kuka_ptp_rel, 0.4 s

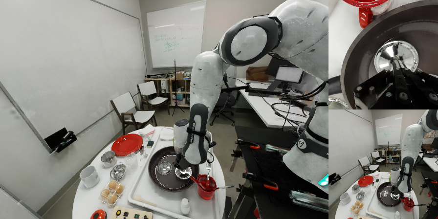R joints -2 57 0 -122 9 178 40, 483 -20 42, -2 1 -100, 76 65 -1, 2. Camera 400 435 694, 31 -83 -45, -95 -31 -8

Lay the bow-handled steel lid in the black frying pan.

PTP_REL {A1 0.14, A2 0.56, A3 -0.05, A4 0.15, A5 0.08, A6 0.82, A7 0.06}
GRIP(0.0)
